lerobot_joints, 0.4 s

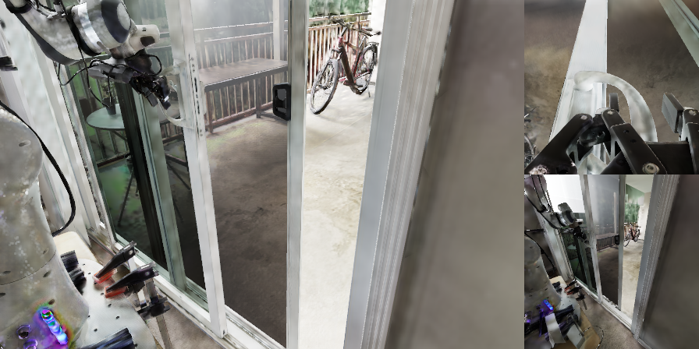R joints 13 -8 27 -141 -17 156 41, 436 350 245, 40 11 -91, -27 96 0, 48. Camera 13 -566 508, 58 67 -46, 74 -67 -3
{"j1.pos": 13.5, "j2.pos": -7.5, "j3.pos": 26.8, "j4.pos": -141.1, "j5.pos": -16.9, "j6.pos": 156.3, "j7.pos": 40.7, "grip.pos": 55}

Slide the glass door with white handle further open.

{"j1.pos": 13.3, "j2.pos": -7.3, "j3.pos": 27.0, "j4.pos": -140.7, "j5.pos": -17.0, "j6.pos": 155.7, "j7.pos": 40.9, "grip.pos": 55}
